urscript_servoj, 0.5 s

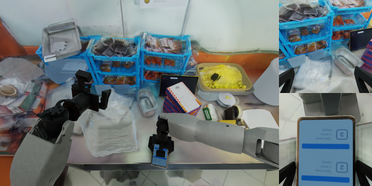R joints -44 -33 90 86 20 23 78, 343 -58 22, -47 0 -88, 18 98 -9, 89. L joints -13 28 3 -136 33 54 -1, 491 221 409, 85 -31 -43, -34 -94 0, 89. Torso joints -103. Base. Head 0 55. Camera 161 60 849, 58 0 -82, 0 -100 0
servoj([-0.7703, -0.5725, 1.5732, 1.5061, 0.3427, 0.4005, 1.3622]) # right
rq_move(2) # right
servoj([-0.2304, 0.4892, 0.0556, -2.3822, 0.5694, 0.9506, -0.0173]) # left
rq_move(3) # left
set_torso([-0.103])
set_base([0.000, 0.000, 0.0000])
set_head([0.0000, 0.9542])

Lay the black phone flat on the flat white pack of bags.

servoj([-0.7508, -0.6232, 1.5610, 1.5233, 0.3694, 0.4731, 1.2679]) # right
rq_move(3) # right
set_base([0.000, 0.000, 0.0005])
